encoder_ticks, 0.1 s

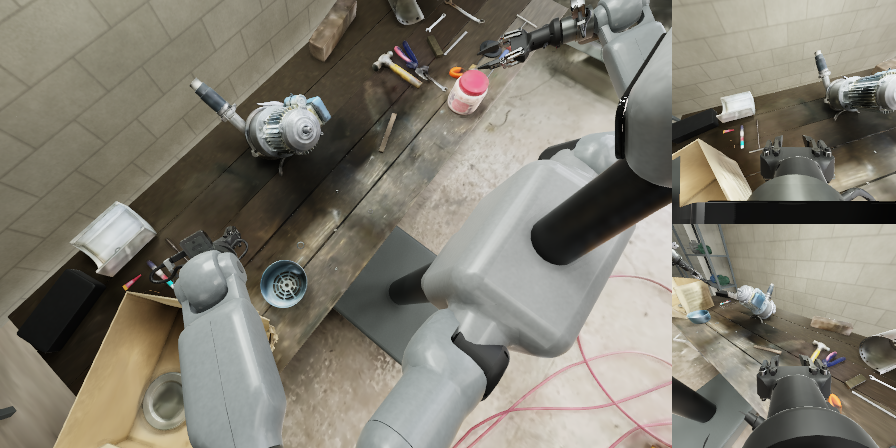R joints 54 -39 -69 93 39 -19 -79, 312 -556 249, 68 45 -57, 58 -81 5, 51. L joints 80 36 -36 -110 -120 29 -6, 531 331 257, 59 -16 -79, -29 -96 -2, 51. Camera 191 289 956, 18 -22 -96, -78 -63 0
2661,1603,1268,3109,2494,1836,1152,51,2956,2455,1637,799,687,2377,1976,51

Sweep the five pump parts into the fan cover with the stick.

2622,1652,1236,3097,2502,1889,1159,46,2927,2459,1694,753,699,2334,1979,46
